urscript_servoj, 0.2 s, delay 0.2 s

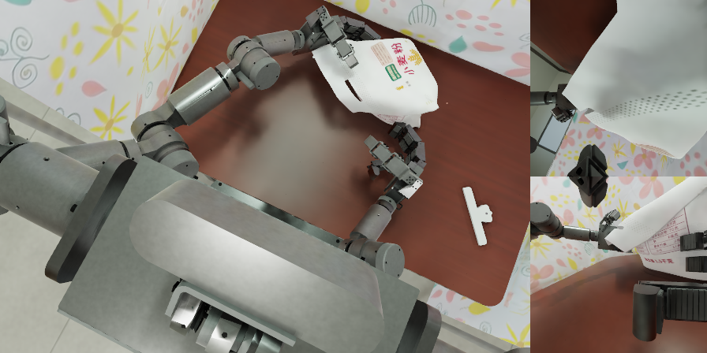R joints -133 115 -147 116 78 57 143, 379 -142 120, 51 86 4, -53 28 80, 120, tips -61 -29 152, -97 -161 147, -78 -190 142, -6 -90 64. L joints 43 122 -86 -38 -3 26 -61, 537 -12 128, -46 -88 8, 54 -35 -76, 129, tips -61 48 146, -99 198 124, -77 224 116, -11 105 33. Camera 64 3 932, 15 7 -99, 44 -90 0
servoj([-2.3231, 2.0047, -2.5573, 2.0241, 1.3549, 0.9864, 2.4962]) # right
rq_move(8) # right
set_thumb([-0.061, -0.029, 0.152]) # right
set_index([-0.097, -0.161, 0.147]) # right
set_middle([-0.078, -0.190, 0.142]) # right
set_ring([-0.006, -0.090, 0.064]) # right
servoj([0.7583, 2.1236, -1.4950, -0.6651, -0.0451, 0.4589, -1.0580]) # left
rq_move(0) # left
set_thumb([-0.061, 0.048, 0.146]) # left
set_index([-0.099, 0.198, 0.124]) # left
set_middle([-0.077, 0.224, 0.116]) # left
set_ring([-0.011, 0.105, 0.033]) # left

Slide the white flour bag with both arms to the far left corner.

servoj([-2.3144, 1.9745, -2.5403, 2.0520, 1.4007, 0.9516, 2.4688]) # right
rq_move(2) # right
set_thumb([-0.060, -0.028, 0.152]) # right
set_middle([-0.079, -0.191, 0.142]) # right
servoj([0.7910, 2.1339, -1.4915, -0.7038, -0.0024, 0.4731, -1.0794]) # left
rq_move(2) # left
set_index([-0.100, 0.200, 0.123]) # left
set_middle([-0.079, 0.226, 0.115]) # left
set_ring([-0.011, 0.105, 0.032]) # left
